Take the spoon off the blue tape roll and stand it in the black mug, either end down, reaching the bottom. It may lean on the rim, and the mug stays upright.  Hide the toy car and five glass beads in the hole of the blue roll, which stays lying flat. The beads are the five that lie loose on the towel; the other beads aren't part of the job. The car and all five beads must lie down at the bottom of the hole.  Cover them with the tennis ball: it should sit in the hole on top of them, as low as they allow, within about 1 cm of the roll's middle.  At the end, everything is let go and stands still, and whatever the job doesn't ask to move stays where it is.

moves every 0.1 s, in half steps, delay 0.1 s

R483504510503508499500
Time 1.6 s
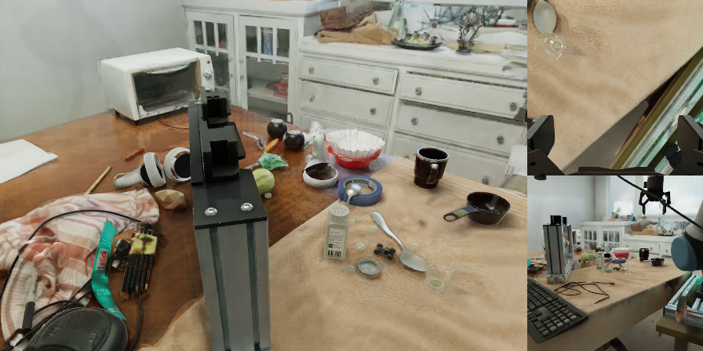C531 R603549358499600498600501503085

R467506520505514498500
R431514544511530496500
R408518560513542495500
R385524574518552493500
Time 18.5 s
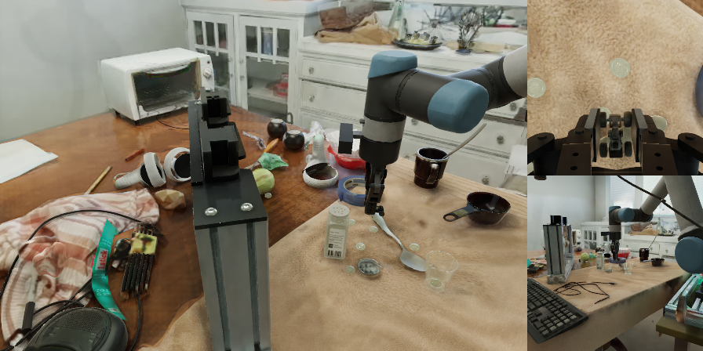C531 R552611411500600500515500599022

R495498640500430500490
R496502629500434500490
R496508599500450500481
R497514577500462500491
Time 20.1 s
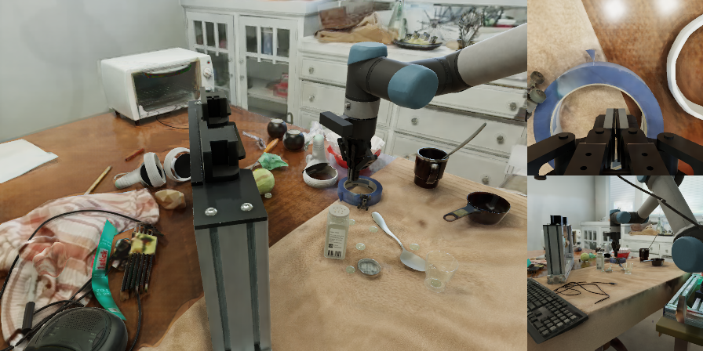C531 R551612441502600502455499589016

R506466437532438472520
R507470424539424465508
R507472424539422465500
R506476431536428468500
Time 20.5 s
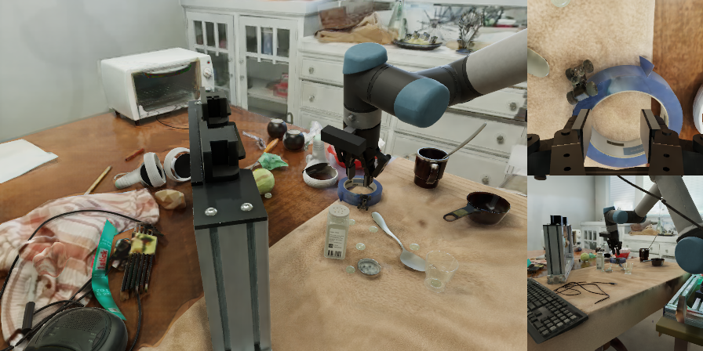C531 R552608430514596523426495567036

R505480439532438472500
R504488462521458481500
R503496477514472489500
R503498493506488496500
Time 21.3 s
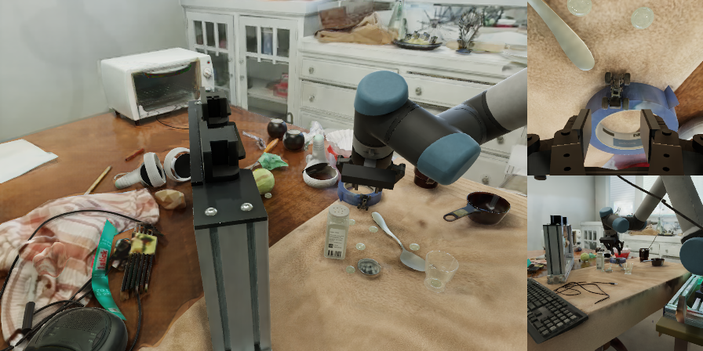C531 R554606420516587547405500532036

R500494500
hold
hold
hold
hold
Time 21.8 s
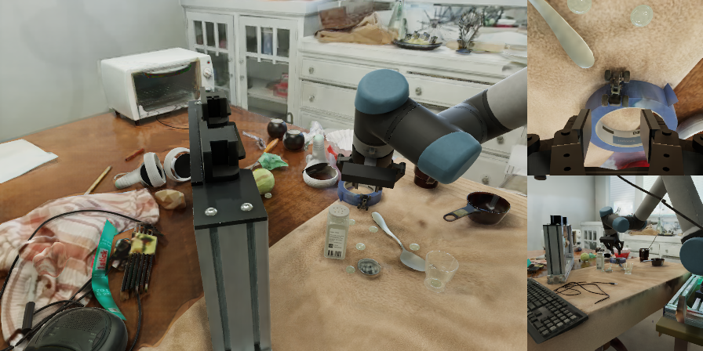C531 R553606420516587548405499532036

hold
R503518508
R506534516
R510548522500498500500
R510548522
R507542518
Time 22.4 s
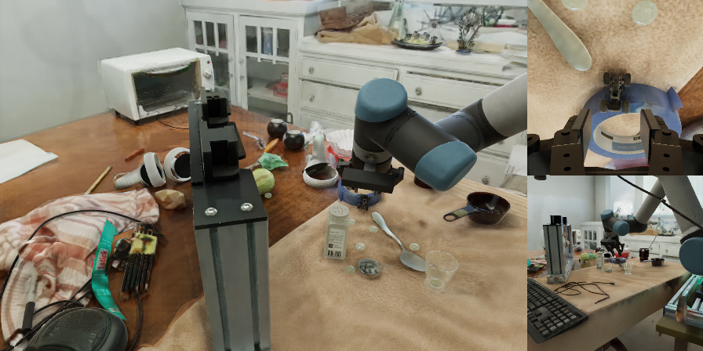C531 R554611423515586548405499531036

R506534516
R502520510
R502512505
R499506502
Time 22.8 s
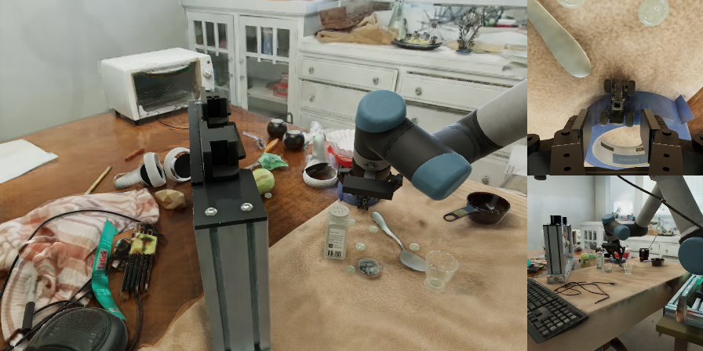C531 R555615425515586548405499531036

R499506502
R499506502
R499506502
R500504500
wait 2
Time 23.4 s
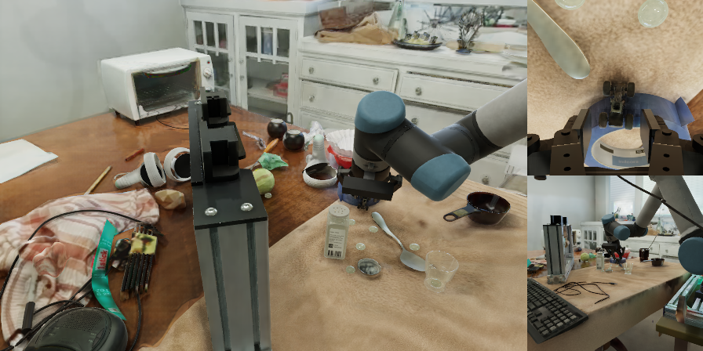C531 R555616425515587548405499531036

hold
R499502502500500500464
R499502502500500500464
R501502503500500500466
R502502501500500500477
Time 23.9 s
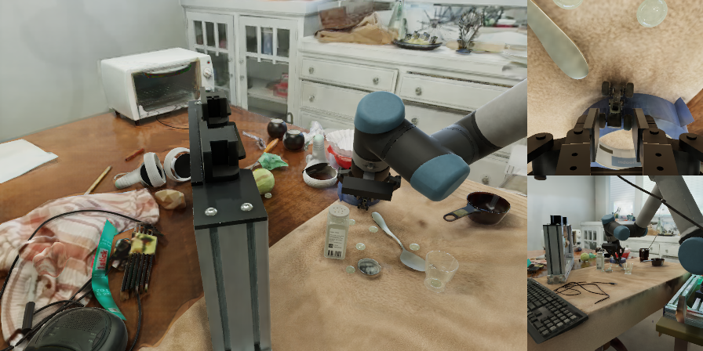C531 R555616425515587548405499531024

R502500501500500500477
R501500498500500500477
R500482500497500501490
R501464503495502502490
R500444524472512514490
R500436544451520527490
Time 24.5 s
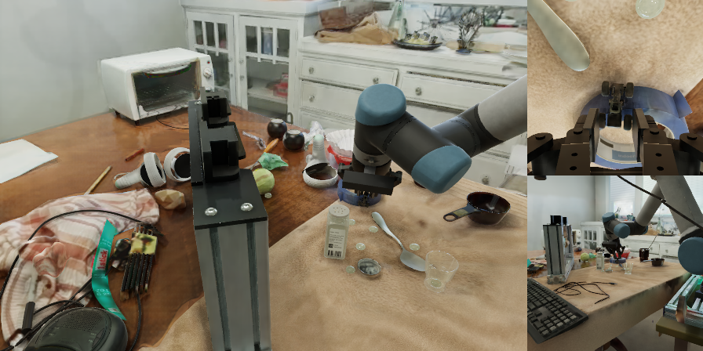C531 R555613426515588545405499532024

R498450565433530538490
R499470567428532540490
R498496569428532538490
R499508563431528537490
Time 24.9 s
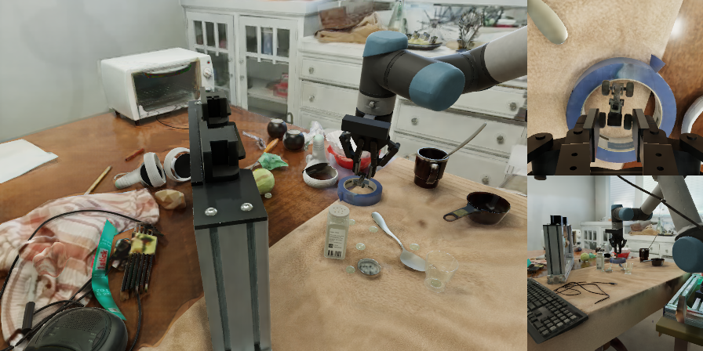C531 R555606437498600504413496549024

R498532549448522529490
R497544536462516522490
R499544517483508510490
R499534506494504504490
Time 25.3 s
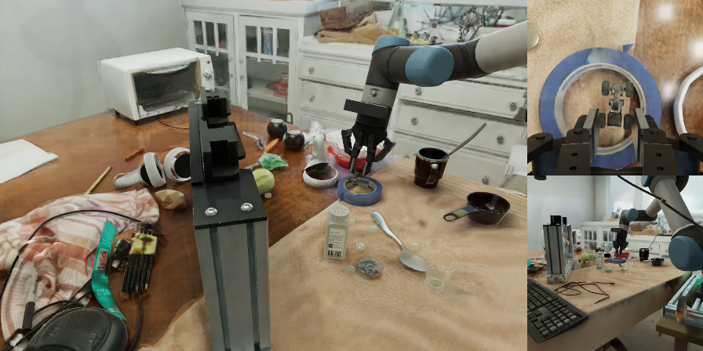C531 R555612445479595475421499561024

R500518500
R500508500
hold
hold
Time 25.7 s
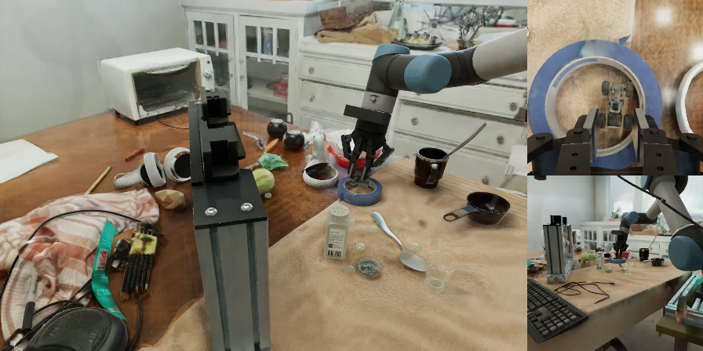C531 R555615446478594474422499562024

hold
R501500498498498499514
R501500498498498499505
R496484489501502498505
R492470479504504495500
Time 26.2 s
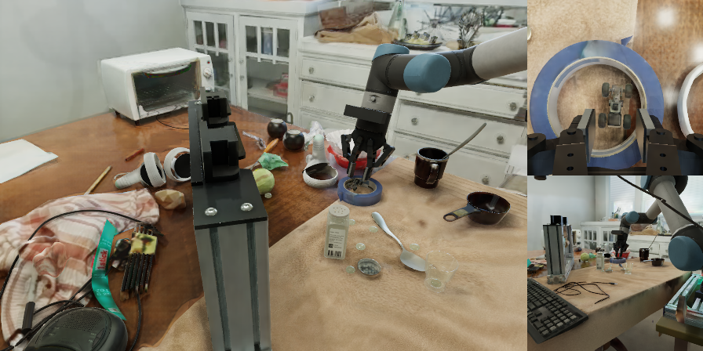C531 R555615445479594473421500562030

R479462438514512489500
R468464403520516480500
R458474372526522476500
R455482369527522475500
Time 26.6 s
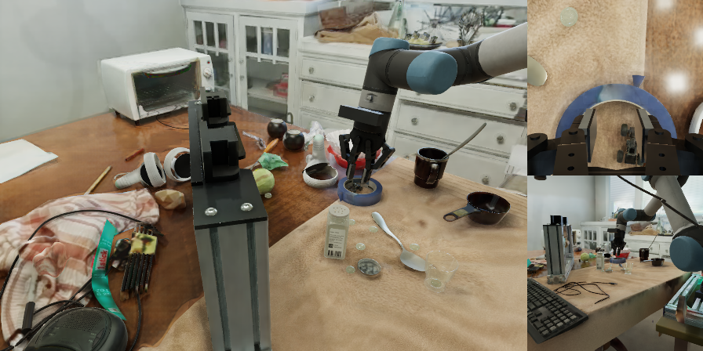C531 R551610433485597483427501568029

R461492380525520478500
R466494398521518481500
R479500434514512489500
R484506456508508492500
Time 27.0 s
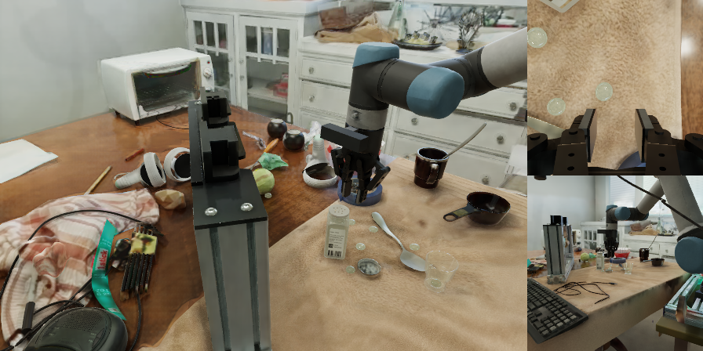C531 R544609413497600498435500576029

R495504482
R498500490
hold
hold
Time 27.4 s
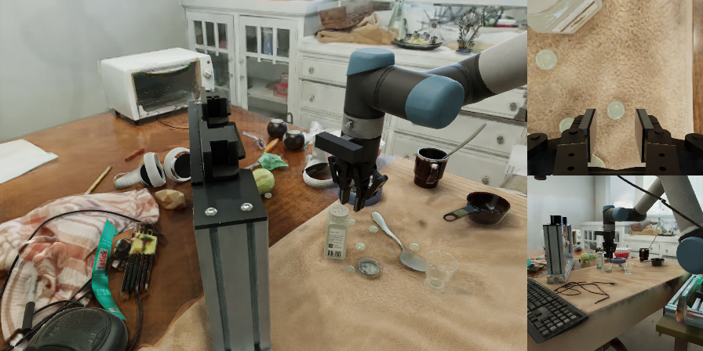C531 R543610409499600500437500578029

R500496500
R500496500
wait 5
R500520500
R500540500
R500556500
R500558500
R500550500
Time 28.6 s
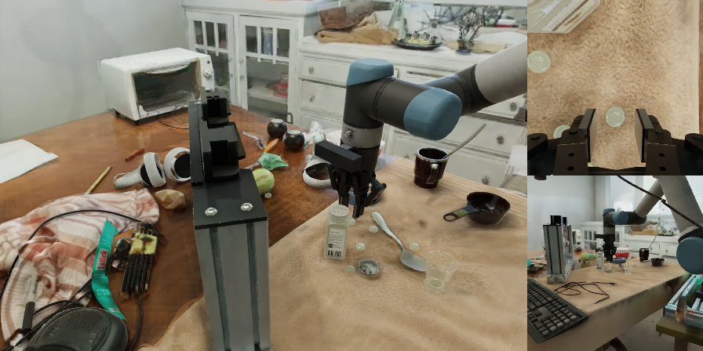C531 R543616409499600500437499578029

R500540500
R503524499
R503514499
R501508498
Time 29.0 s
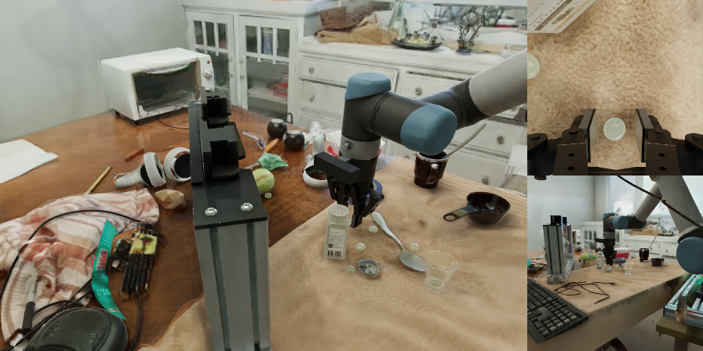C531 R543621409499600500437499578029

R500508500
R500506500
R500506500
R500504500
hold
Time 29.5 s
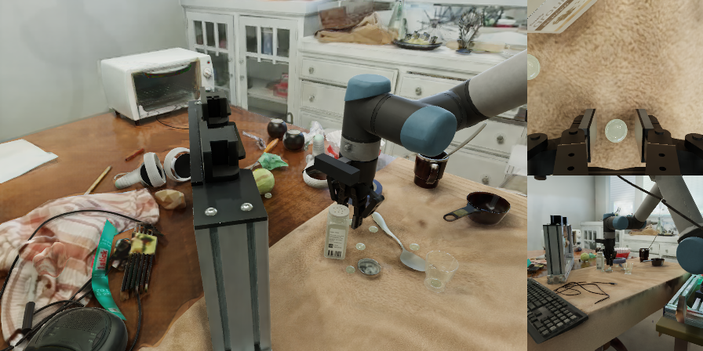C531 R543622409499600500437499578029

hold
hold
hold
R499500502500500500472
R499498502500500500472
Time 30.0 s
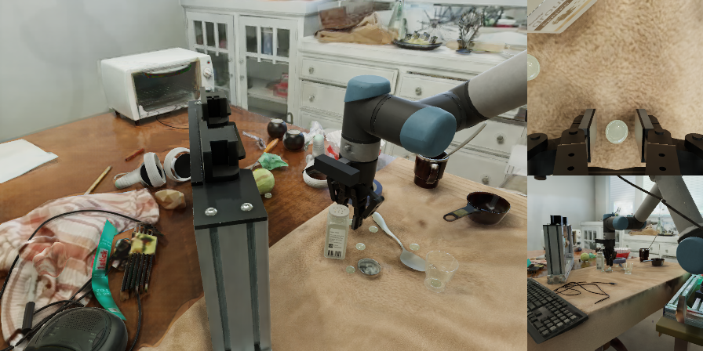C531 R543622409499600500437500578028

R500498500500500500473
R501498498500500500486
R503480503500500500485
R504460506500500500485
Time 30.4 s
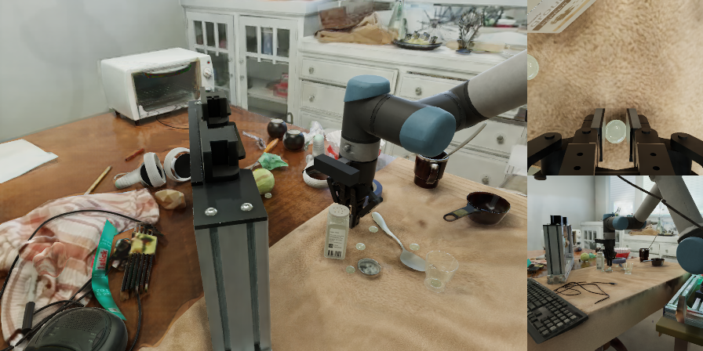C531 R543622409500600500437500578015

R520438539500504500490
R533430569
R551446608502508501490
R558468622502508501490
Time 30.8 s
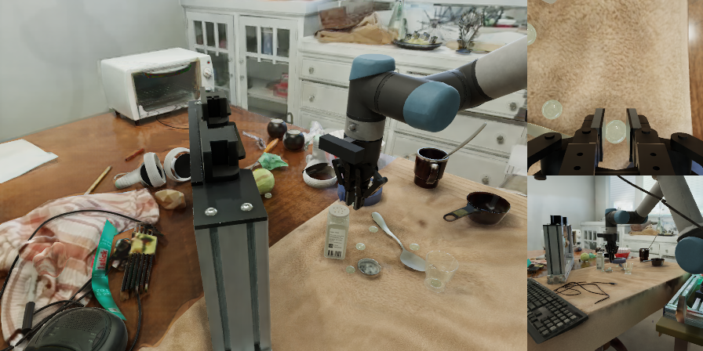C531 R547613417500600500439500579015

R558494622502508501490
R554506611500506500490
R538524578
R527534553500504500490
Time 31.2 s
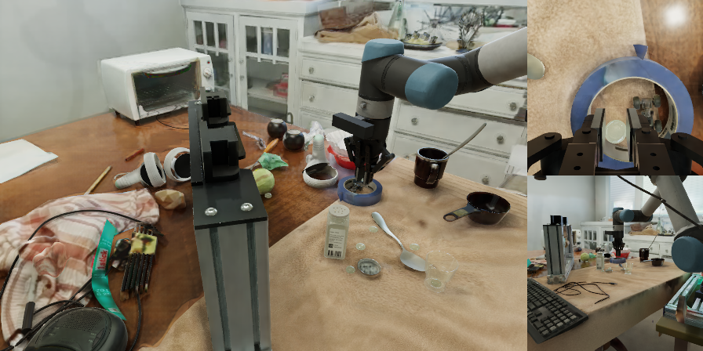C531 R558612440499600500443499582015

R510536522
R504530511
R501516503
R502508501
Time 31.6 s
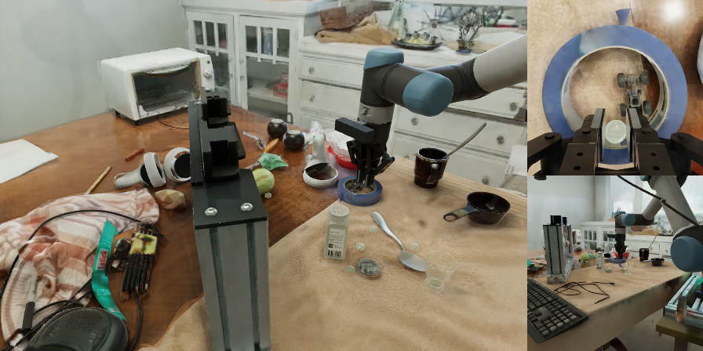C531 R559617443499600501444499583015

hold
hold
hold
R501502498500500500514
R501500498500500500505
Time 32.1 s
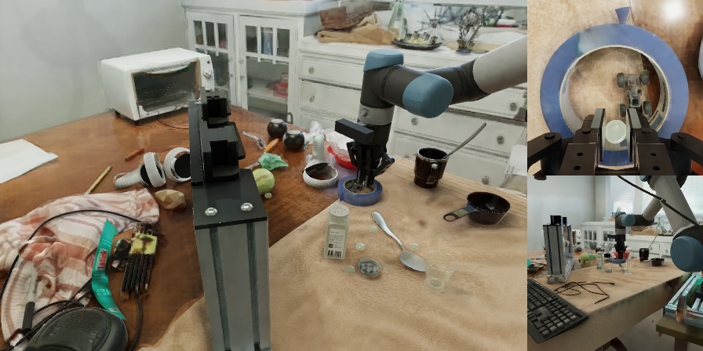C531 R559617443499600501444499583015

R499484488500504500505
R497464481500508500500
R491454437500530500500
R483454399500546500500
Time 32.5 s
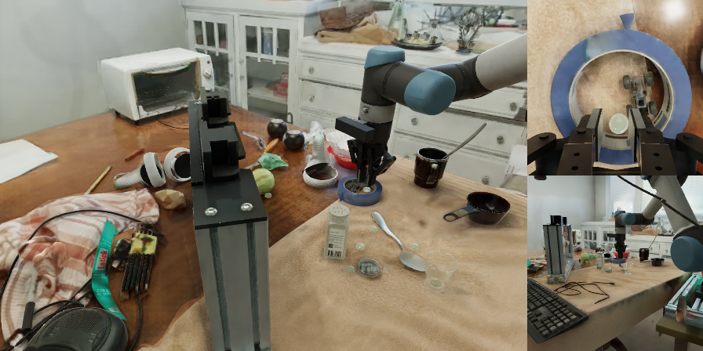C531 R559614440500600500447499585020

R477466363500562500500
R476474361500564500500
R479484373502560501500
R480488391502552501500
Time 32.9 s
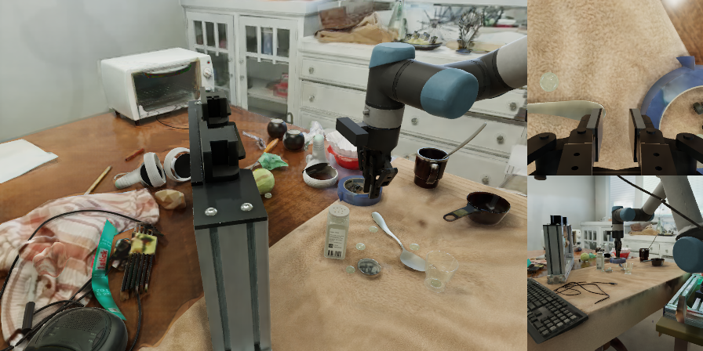C531 R556610418500600500481500598020

R486496428502534501500
R490504452500522500500
R495502481502508501500
R497498492
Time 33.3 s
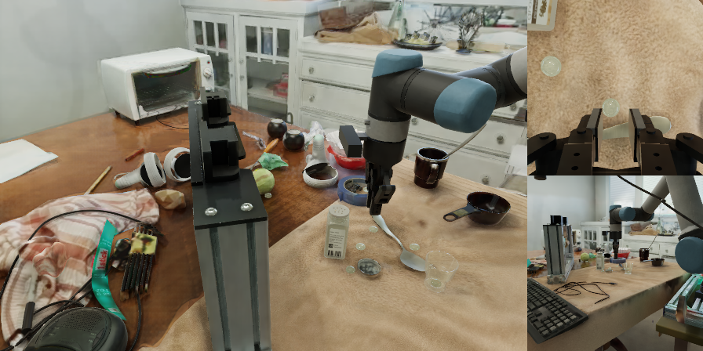C531 R554611404500600500502500600020

R498492499
R498494499
R498494499
R498494499
R498496499
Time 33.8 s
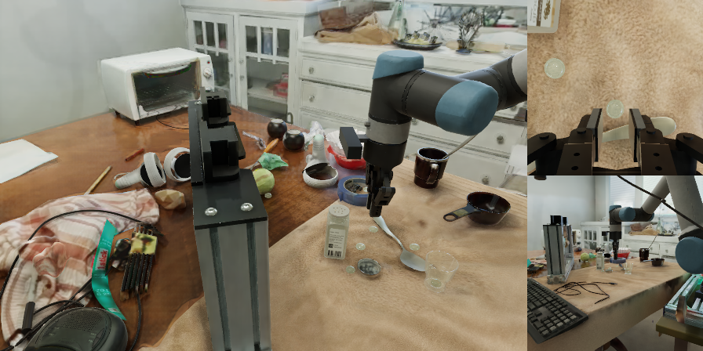C531 R553610404500600501502499600020

hold
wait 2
R500520500500500500508
R500540500500500500508
R500556500500500500507
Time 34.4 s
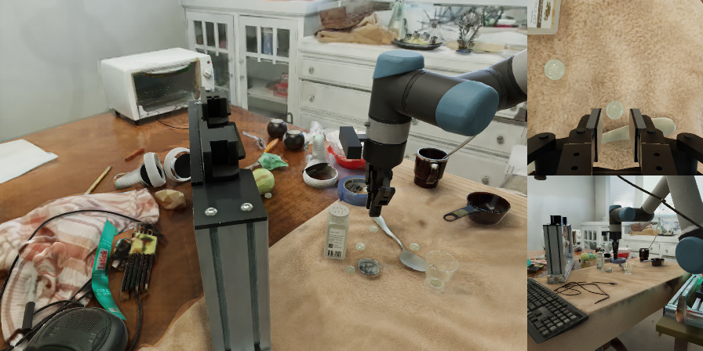C531 R553611404500600501502499600025

R501556498
R501548498
R501540498
R501524498
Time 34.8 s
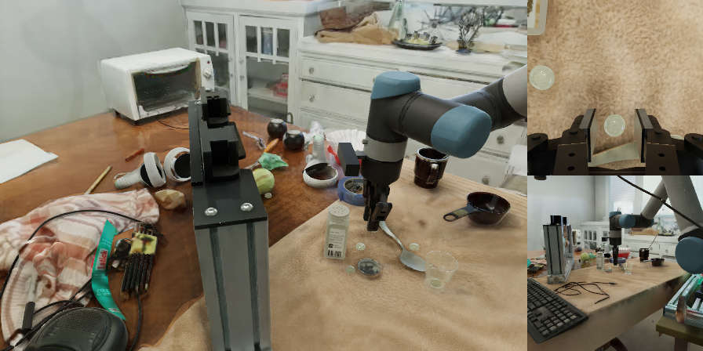C531 R553620405499600502502498600028

R501514498
R501506498
R501506498
R501506498
R501506498
R501504498
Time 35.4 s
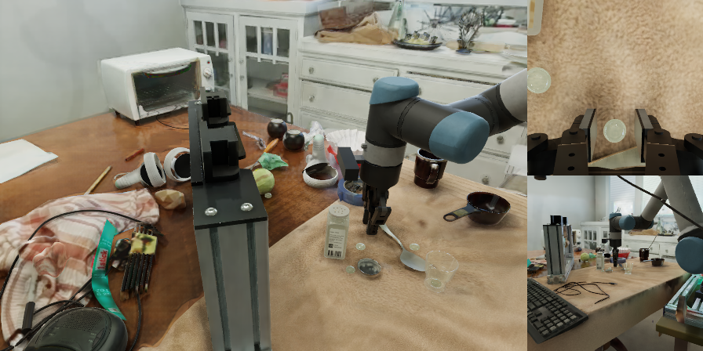C531 R553622404500600501502499600028

hold
hold
hold
R500502500498500499472
R500500500498500499472
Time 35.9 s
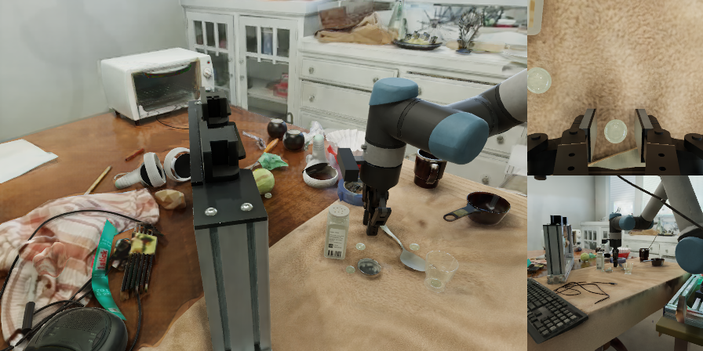C531 R553622404500600501502499600027

R500498500500500500474
R500498500500500500485
R499478502500500500485
R500458500500500500485
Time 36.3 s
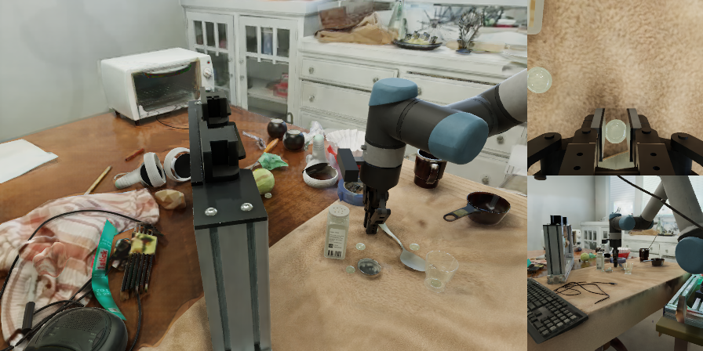C531 R553622404500600500502500600016

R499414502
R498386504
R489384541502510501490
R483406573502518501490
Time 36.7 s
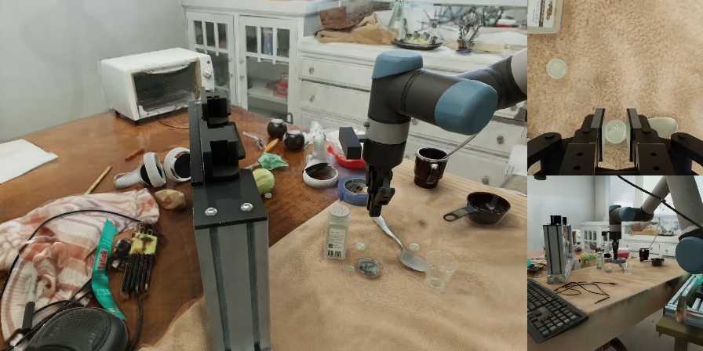C531 R553608405500600500503500600013

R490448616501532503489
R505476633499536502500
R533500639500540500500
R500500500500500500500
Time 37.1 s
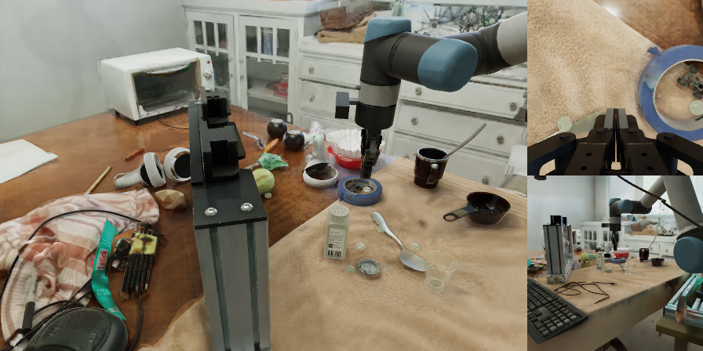C531 R553599427500600500524500597001

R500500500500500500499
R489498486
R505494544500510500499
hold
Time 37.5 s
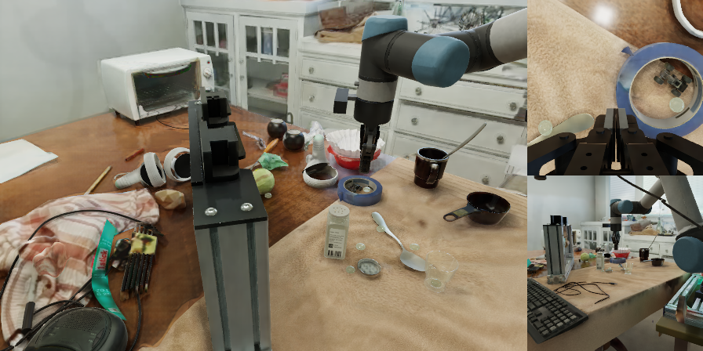C531 R553599427500600500524500597001

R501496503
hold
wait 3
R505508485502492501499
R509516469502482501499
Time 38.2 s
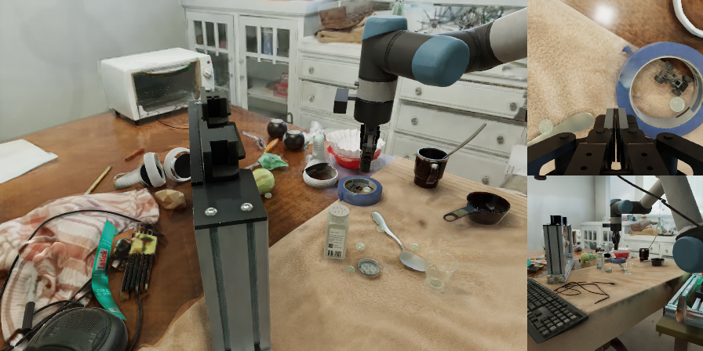C531 R553599427500600500524500597001

R517536436502462501499
R523548414500448500499
R526558402500442500499
R525558408500446500499
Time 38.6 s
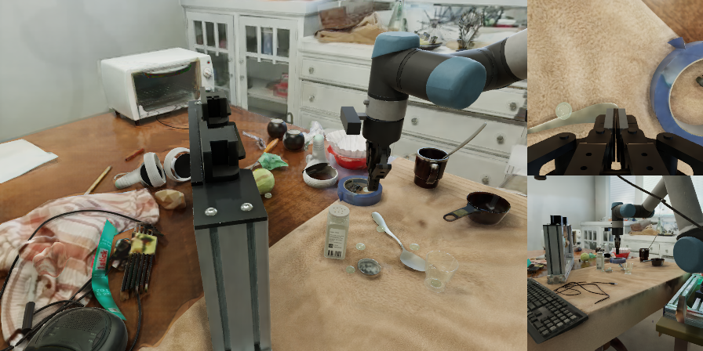C531 R556606416500600500500500600001

R517554436502462501499
R510548457502476501499
R502536481502490501499
R500532489
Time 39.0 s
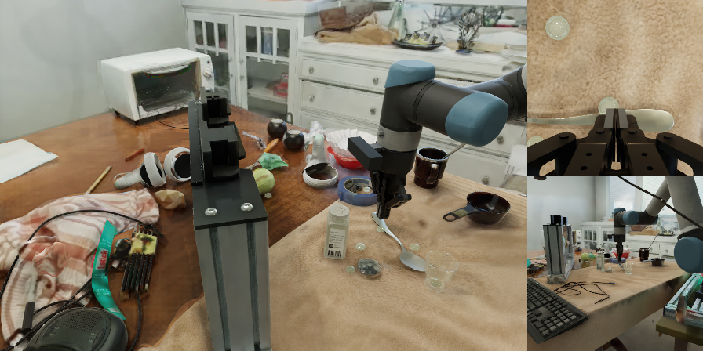C531 R559615405499600501478499597001

R500520496
R502510496
R502504496
R502504496
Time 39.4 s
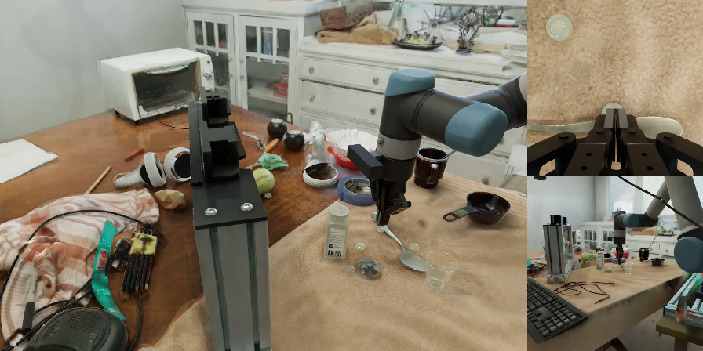C531 R559618405499600501477499597001

R502504496
R502504496
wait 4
R500504500
R500504500
R500506500
R500504500
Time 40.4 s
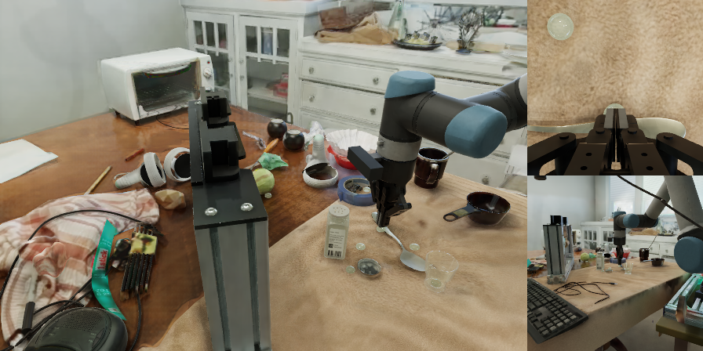C531 R559619404499600501476499597001

R500506500
R500504500
R500504500
hold
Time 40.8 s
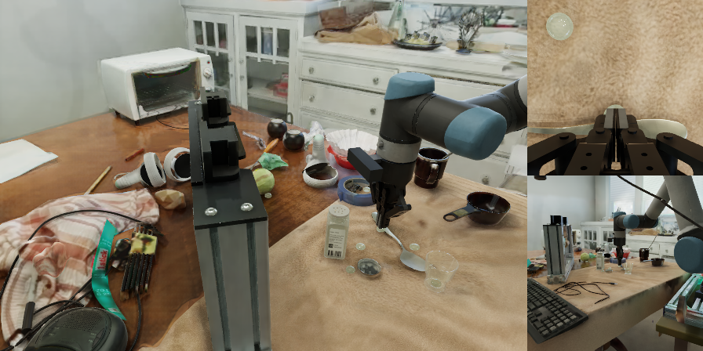C531 R559620404499600501476499597001

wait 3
R500502500
hold
R500504500
hold
R500500500
R500500500
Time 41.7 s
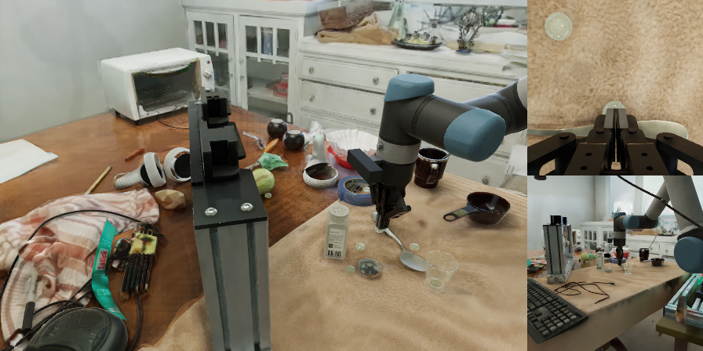C531 R559620404499600501476499597001

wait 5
R500500500498500499499
R498502499
R494504499
R494502499
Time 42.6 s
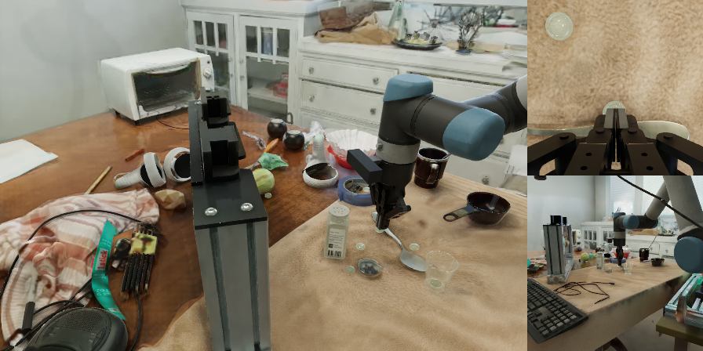C531 R559621404500600500476500597001

R494502499
R495502498
R495502498
R495502498
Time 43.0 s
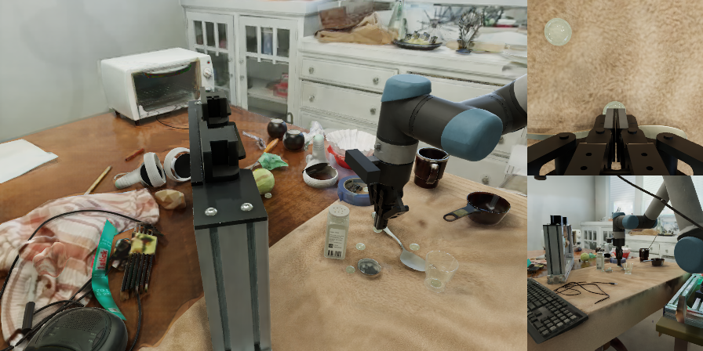C531 R558621404500600501476499597001

R495502498
R493502497
R493502497
R495502498
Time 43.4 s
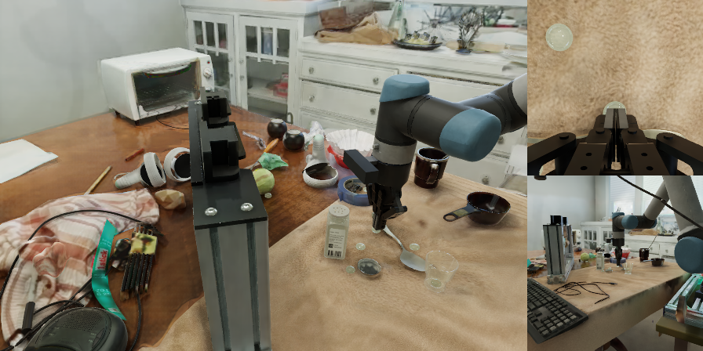C531 R557621404500600501476499597001

R494502499
R494502499
R492502499
R495500498
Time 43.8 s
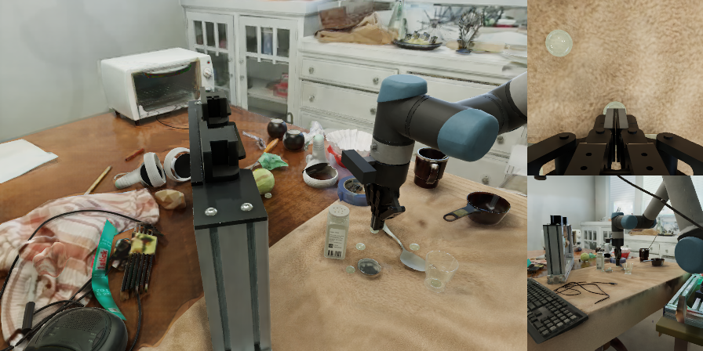C531 R556621404500600500476499597001

R496500498
hold
hold
R498502499
hold
R500500500
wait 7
R498486499500506500527
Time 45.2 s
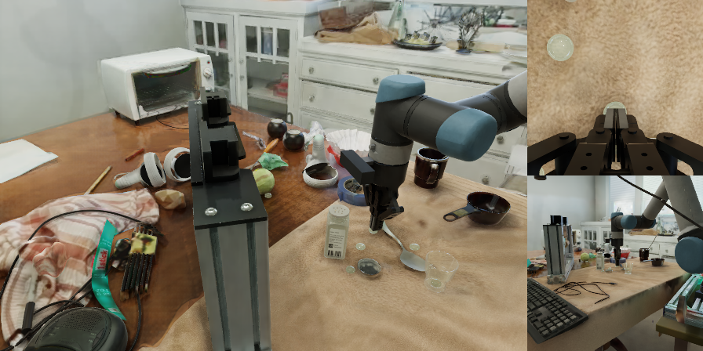C531 R556621403500600500476500597001

R496470500500510500527
R489468500500526500526
R485476500502538501513
R485486500502538501500
